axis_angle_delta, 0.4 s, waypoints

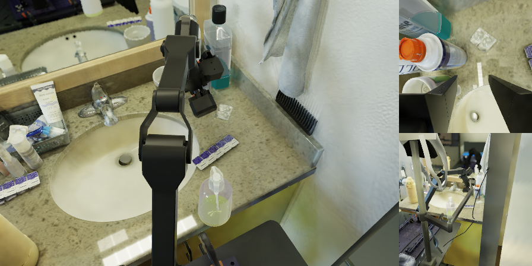R 448 -310 118, 28 -34 -90, -94 9 -32, 45. Camera -125 -12 725, 56 -30 -77, -48 -88 -1

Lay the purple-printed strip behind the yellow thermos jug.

position: -9.9 -3.2 -5.3; rotation: 0.22 0.73 0.65 23.5; gripper: 5.9
